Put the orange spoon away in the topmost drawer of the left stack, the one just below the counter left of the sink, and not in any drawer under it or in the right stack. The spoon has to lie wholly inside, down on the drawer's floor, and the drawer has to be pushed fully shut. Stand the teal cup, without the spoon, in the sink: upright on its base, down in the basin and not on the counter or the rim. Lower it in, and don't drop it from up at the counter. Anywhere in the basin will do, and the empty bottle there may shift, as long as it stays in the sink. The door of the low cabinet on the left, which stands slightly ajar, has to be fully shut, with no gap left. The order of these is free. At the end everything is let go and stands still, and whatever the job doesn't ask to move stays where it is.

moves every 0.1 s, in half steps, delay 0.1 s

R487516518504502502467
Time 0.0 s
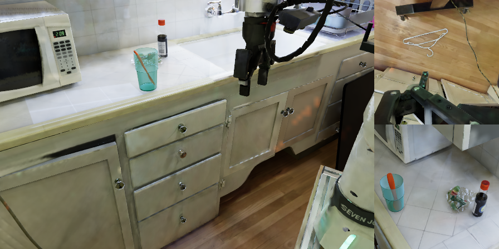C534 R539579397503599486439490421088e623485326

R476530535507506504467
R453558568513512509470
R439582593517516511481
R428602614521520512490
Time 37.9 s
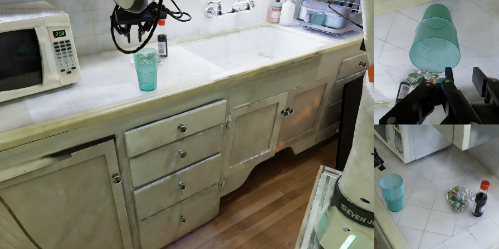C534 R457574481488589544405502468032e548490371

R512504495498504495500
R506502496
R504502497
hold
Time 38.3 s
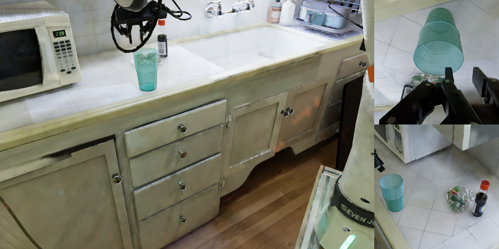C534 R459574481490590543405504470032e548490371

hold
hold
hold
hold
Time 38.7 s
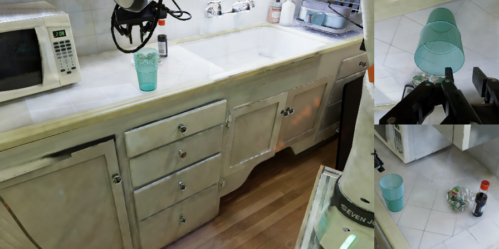C534 R459574481491590543405504470032e548490371

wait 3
R493518510504500502500
R485534517508500502500
R476552526512500503500
R469562532513498504500
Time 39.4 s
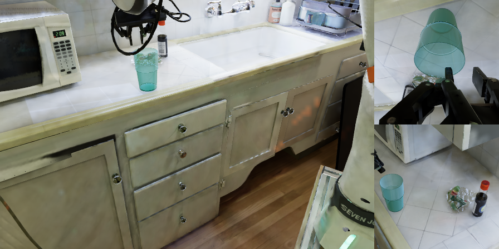C534 R459575481491589544405505471032e547490371

R472562531511498505500
R477556529509498504500
R482546527506498505500
R485536526505498504500
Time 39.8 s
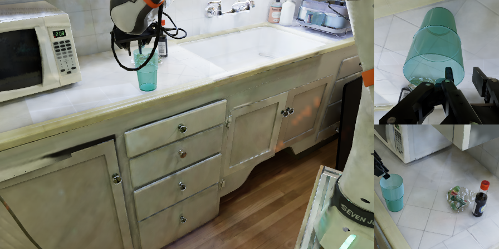C534 R456586484492587548405507471032e542495373

R487520522504498506500
R488508521504498506500
R489500517501498507500
R490496515501500507500
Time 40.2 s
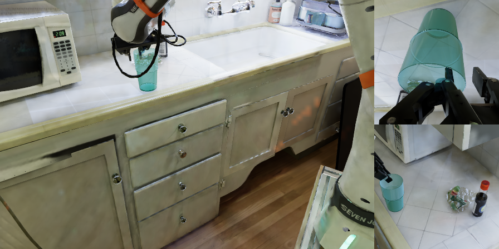C534 R455590485492587549405508471032e540497374

R490496515501500507500
R489498513501498507500
R490500511499498506500
R491502505
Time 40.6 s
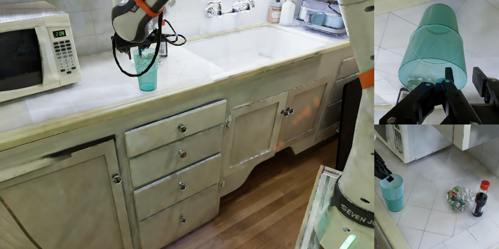C534 R455589487491586549405506471032e540497374

R493504501
R495502497
R497500496
hold
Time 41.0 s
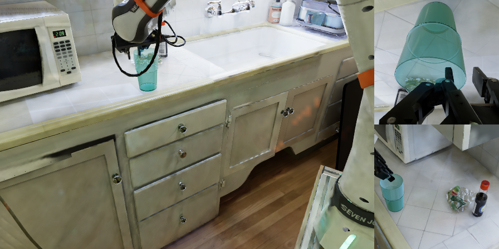C534 R454590487489587549404504471032e540498375

hold
hold
hold
R503500499501500498468
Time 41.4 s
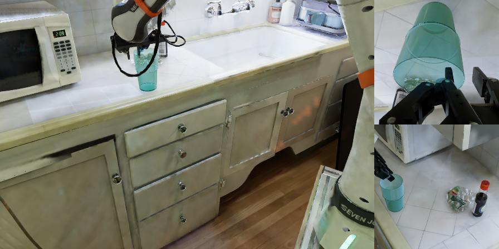C534 R454590487489587549405504470032e540498375

R503498499500500500468
R503498499500500500472
R503498499500502500481
R503498499500502500491
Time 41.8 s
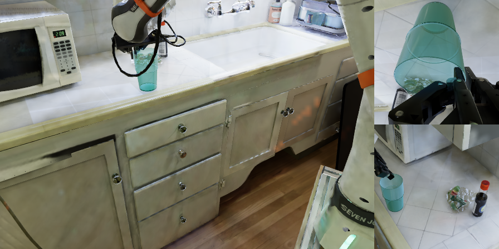C534 R454590487489587549405504470007e540498375

R503498499500502500495
R503474499500502500495
R503450499500502500495
R526424515
